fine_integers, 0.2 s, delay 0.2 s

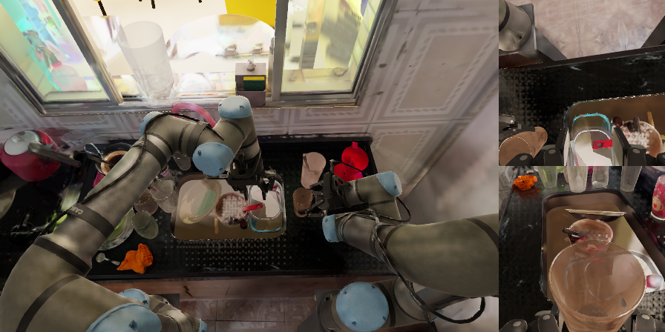R 344 -202 221, 14 76 -63, 98 -18 0, 58. L 299 -38 384, -26 -13 -96, 10 98 -16, 49. Camera -115 -31 1179, 55 1 -84, -2 -100 -2
34446,-20153,22120,-18668,-15564,-8809,5793,29876,-3837,38367,-1686,-28711,2087,4886

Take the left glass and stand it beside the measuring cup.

35626,-27571,19359,-18906,-14709,-9547,1750,29889,-3828,38369,-1688,-28714,2093,4871
